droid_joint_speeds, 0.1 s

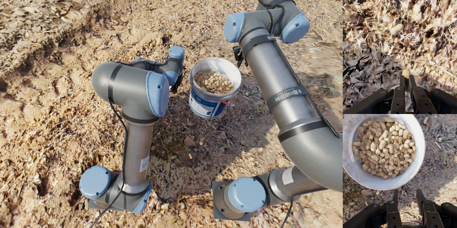R joints -74 -89 -86 -94 90 5, 504 -272 411, 1 0 -100, 18 -98 0, 30. L joints -102 -124 -96 -50 90 -70, 596 16 60, 0 0 -100, 84 -55 0, 9. Camera -125 2 1017, 50 2 -86, 7 -100 2

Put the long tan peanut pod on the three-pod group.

[0.00, 0.00, 0.00, 0.00, 0.00, 0.00, 0.66, 0.00, 0.00, 0.00, 0.00, 0.00, 0.00, 0.89]
